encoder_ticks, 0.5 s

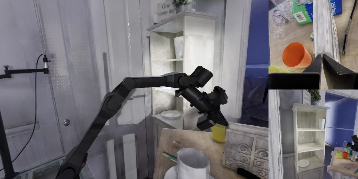R joints -20 127 126 -45 21 48, 526 -257 169, 48 -56 -68, -88 -35 -33, 1. Camera 8 -469 402, 51 84 -19, 85 -53 -5
1821,3493,3480,1531,2292,2589,1

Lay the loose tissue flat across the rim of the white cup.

1716,3262,3448,1540,2071,2721,0
